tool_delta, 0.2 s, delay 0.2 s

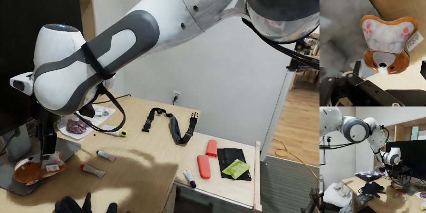R -311 405 493, -31 95 1, 51 18 -84, 88. Camera 519, 2 46 89, 100 -5 0

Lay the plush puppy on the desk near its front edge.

R508501523499502500500
